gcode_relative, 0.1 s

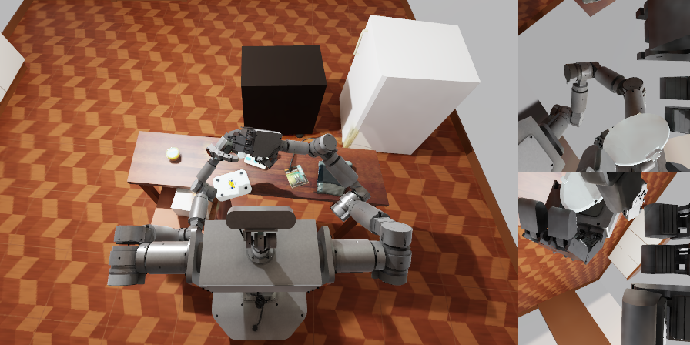R 441 63 358, 50 56 -66, -21 -66 -72, 14, tips -61 -78 126, -61 -96 120, -37 -113 120, -5 -90 65. L 452 67 281, -71 -66 25, 70 -71 9, 60, tips -58 77 133, -71 149 129, -44 165 129, -11 105 33. Camera -151 7 1247, 46 -1 -89, -1 -100 0

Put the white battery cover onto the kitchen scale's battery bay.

T1 G91 G1 X5.5 Y1.0 Z6.2 A0.8 B0.3 C-1.4 S15.8
T2 G91 G1 X0.0 Y0.0 Z0.0 A0.0 B0.0 C0.0 S59.0
